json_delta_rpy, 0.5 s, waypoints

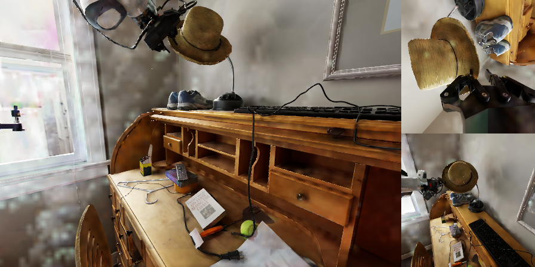R 756 -87 700, 92 31 -25, -39 64 -66, 38. Camera 239 -661 458, 77 61 -18, 62 -78 1

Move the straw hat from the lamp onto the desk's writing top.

{"arm": {"position": {"x": 10.1, "y": -0.4, "z": -3.6}, "rotation": {"roll": 0.4, "pitch": -0.4, "yaw": -0.9}, "grip": 0.44}}
